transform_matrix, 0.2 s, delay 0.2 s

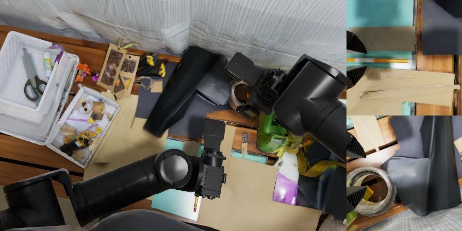R 433 -91 104, 6 20 -98, 96 -26 0, 46. L 212 -36 40, 0 0 -100, 12 -99 0, 19. Camera 159 27 1021, 19 6 -98, 30 -95 0
right matrix: 0.256 0.965 0.059 0.433 0.943 -0.263 0.202 -0.091 0.210 0.004 -0.978 0.104; gripper: 0.046
left matrix: 0.992 0.123 0.001 0.212 0.123 -0.992 0.003 -0.036 0.001 -0.003 -1.000 0.040; gripper: 0.019

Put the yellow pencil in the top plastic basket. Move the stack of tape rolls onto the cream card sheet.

right matrix: 0.257 0.965 0.060 0.432 0.943 -0.264 0.202 -0.092 0.211 0.005 -0.978 0.091
left matrix: 0.993 0.122 0.003 0.211 0.122 -0.993 0.003 -0.037 0.003 -0.002 -1.000 0.032; gripper: 0.018
